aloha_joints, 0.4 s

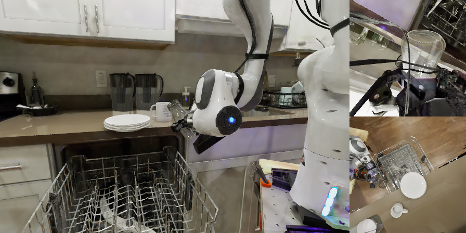R joints 19 5 -15 -162 -123 110 144, 446 -157 58, 63 -74 -21, 62 65 -44, 73. Camera 184 526 224, 39 -90 -21, -92 -40 0
[0.328, 0.091, -0.254, -2.826, -2.144, 1.927, 2.511, 0.88]

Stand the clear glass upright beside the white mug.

[0.261, 0.142, -0.327, -2.794, -2.292, 1.696, 2.728, 0.40]
